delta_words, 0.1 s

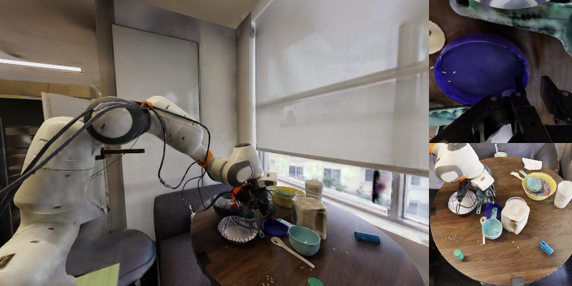R 222 376 630, 33 94 13, -37 0 93, 23. Camera 403, 0 8 100, 100 2 0

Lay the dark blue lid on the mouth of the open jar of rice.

R left 3 down 9 near 4 tipaway 0 open 1
